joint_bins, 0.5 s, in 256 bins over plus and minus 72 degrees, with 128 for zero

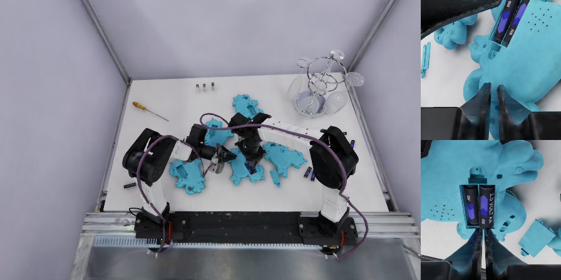R joints 46 111 83 -58 1 19, 226 -46 59, 3 4 -100, 48 -88 -2, 3. L joints -25 105 38 18 67 91, 263 27 45, -15 -94 -29, -67 32 -67, 7. Camera -152 50 934, 48 8 -87, 4 -100 -6

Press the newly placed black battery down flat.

128 135 126 134 129 128 8 128 128 128 128 128 128 22
